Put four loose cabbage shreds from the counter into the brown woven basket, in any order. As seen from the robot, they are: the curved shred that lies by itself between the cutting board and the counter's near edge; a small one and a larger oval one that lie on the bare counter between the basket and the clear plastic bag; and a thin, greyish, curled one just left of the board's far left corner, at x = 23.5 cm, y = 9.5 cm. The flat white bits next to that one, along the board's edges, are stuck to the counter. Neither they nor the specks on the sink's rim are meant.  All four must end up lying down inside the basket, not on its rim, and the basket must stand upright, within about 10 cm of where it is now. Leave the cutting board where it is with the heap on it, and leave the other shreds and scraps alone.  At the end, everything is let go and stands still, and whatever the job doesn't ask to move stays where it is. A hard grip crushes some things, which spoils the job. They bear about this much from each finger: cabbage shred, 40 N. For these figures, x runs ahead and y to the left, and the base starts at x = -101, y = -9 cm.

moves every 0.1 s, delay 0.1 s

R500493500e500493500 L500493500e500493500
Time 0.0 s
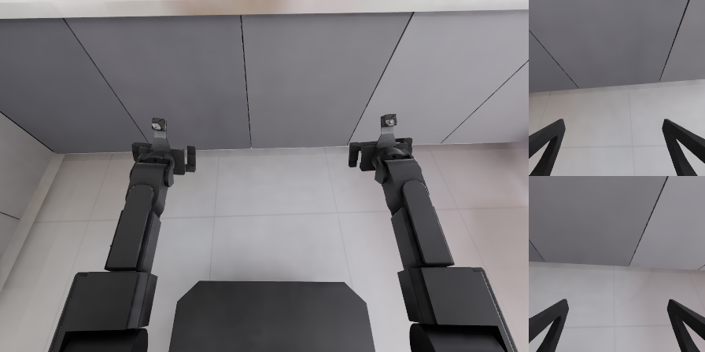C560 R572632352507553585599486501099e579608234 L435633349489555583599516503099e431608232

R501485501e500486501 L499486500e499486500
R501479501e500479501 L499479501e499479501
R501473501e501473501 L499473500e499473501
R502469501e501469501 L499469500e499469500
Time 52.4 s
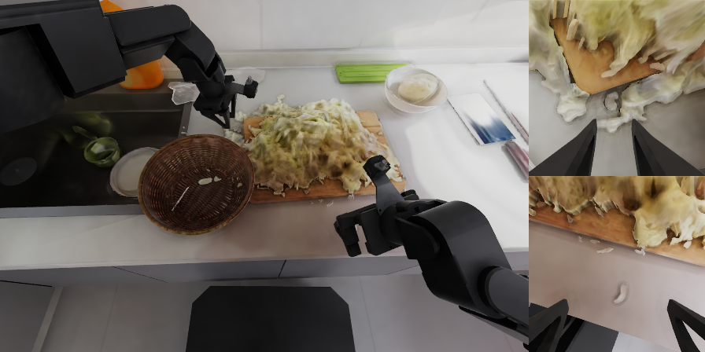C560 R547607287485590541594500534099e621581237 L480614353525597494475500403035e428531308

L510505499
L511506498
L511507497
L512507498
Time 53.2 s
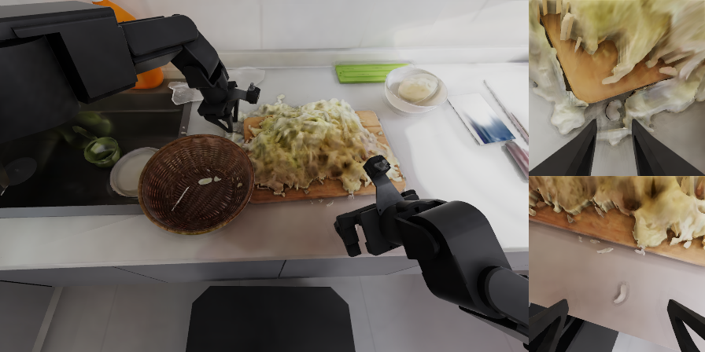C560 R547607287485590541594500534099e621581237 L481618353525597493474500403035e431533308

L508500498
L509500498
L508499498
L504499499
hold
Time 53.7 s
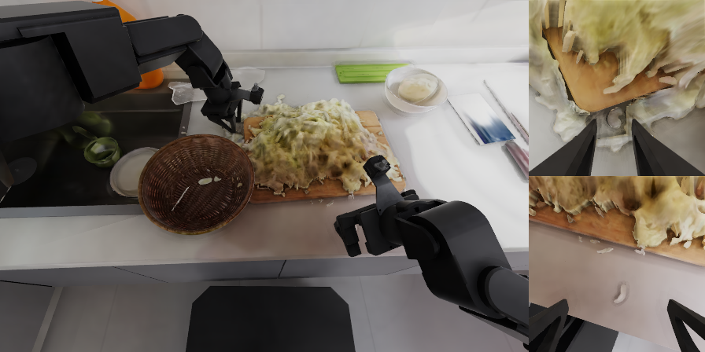C560 R547607287485590541594500534099e621581237 L483618353525596493473500404035e432534308

hold
L501501499
L500503499
L500504499
L499505499
L499504499
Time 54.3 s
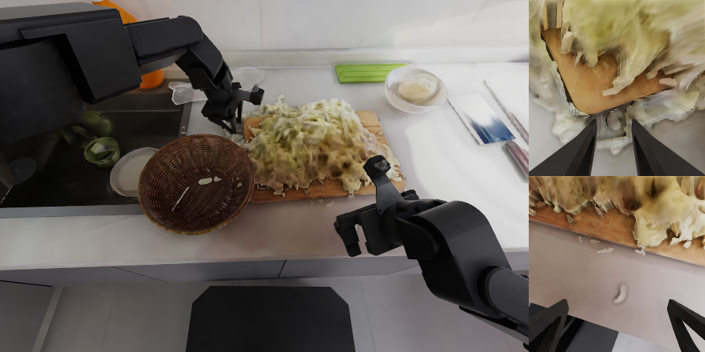C560 R547607287485590541594500534099e621581237 L484618353526596493473500404035e432534308

L499504500
L499504500
L499505500
L499505500
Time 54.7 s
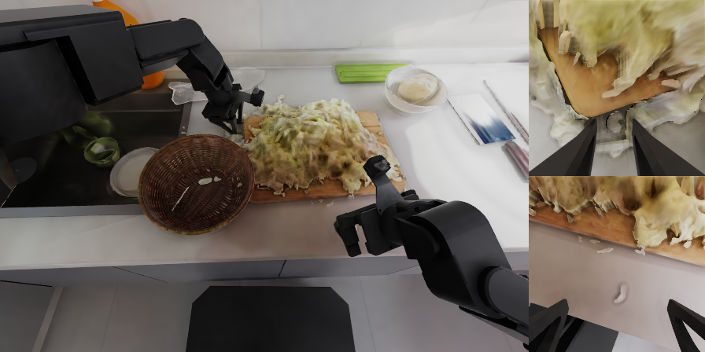C560 R547607287485590541594500534099e621581237 L484619353526596493473500404035e433534308

L498505500
L500500500
L500500500500500500500
hold
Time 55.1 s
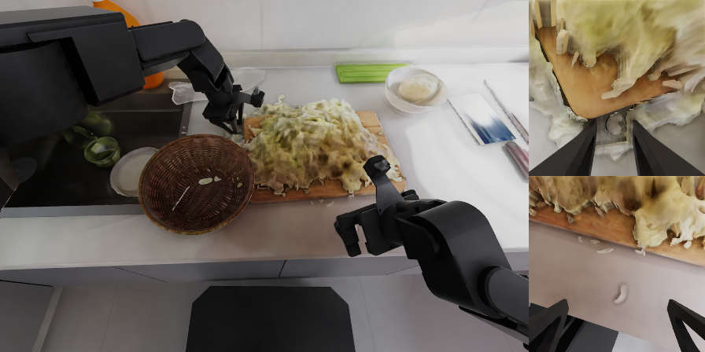C560 R547607287485590541594500534099e621581237 L484620353526596493473500404035e433535309

hold
L498502500
L498503500
L498503500500500501475
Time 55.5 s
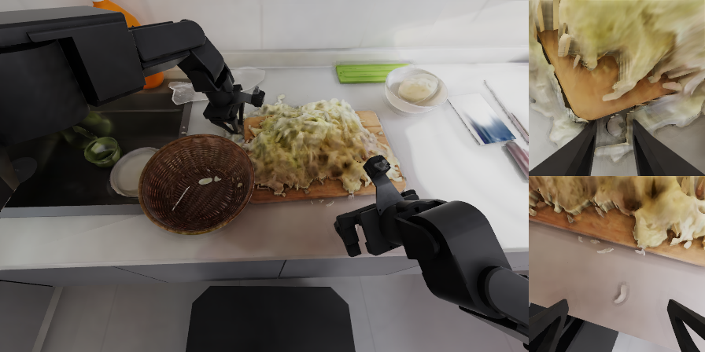C560 R547607287485590541594500534099e621581237 L484620353527596493473501404035e433535309

L498502500500500501475
L498502499500500501485
L499500499
hold
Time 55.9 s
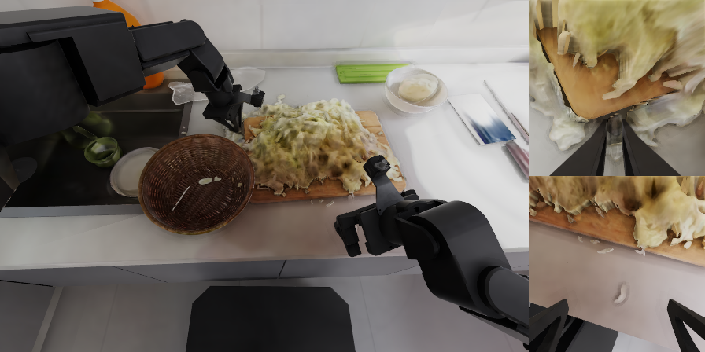C560 R547607287485590541594500534099e621581237 L484620353527596493473501404015e433535309

hold
L499495499500500500506
L499490499
L500476500
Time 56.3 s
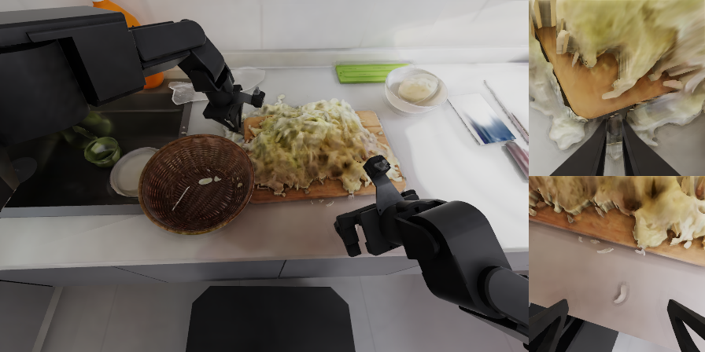C560 R547607287485590541594500534099e621581237 L484620353525597493472500404015e433534309

L499462502
L495467507
L495479509
L498492503
